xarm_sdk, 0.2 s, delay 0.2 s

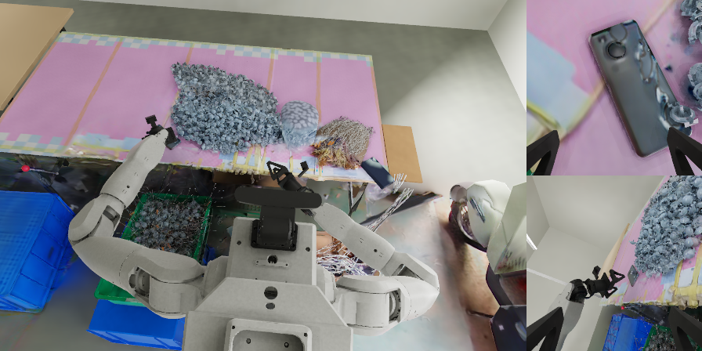R 534 15 178, 70 71 4, 30 -25 -92, 89. L 700 536 66, 51 31 -80, 54 -84 1, 89. Camera -165 14 1214, 54 3 -84, 9 -100 2
right.set_servo_cartesian([534.0, 15.0, 177.5, -87.7, -23.0, -45.3])
right.set_gripper_position(837)
left.set_servo_cartesian([700.3, 536.2, 65.6, 179.3, -36.4, 32.9])
left.set_gripper_position(841)

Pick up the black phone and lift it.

right.set_servo_cartesian([534.0, 15.2, 177.6, -87.6, -23.1, -45.3])
right.set_gripper_position(850)
left.set_servo_cartesian([775.1, 566.9, 55.8, 180.1, -34.7, 50.2])
left.set_gripper_position(850)
